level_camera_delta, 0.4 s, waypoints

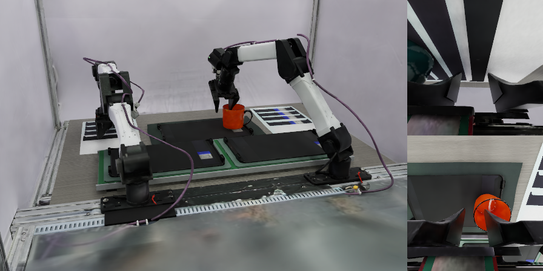R 79 471 1458, -13 85 51, 97 0 24, 51. L -396 539 1372, -1 100 2, 24 2 -97, 68. Camera 565, 0 38 93, 100 0 0

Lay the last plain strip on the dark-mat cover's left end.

R500506498497500499501 L501509497499499499501
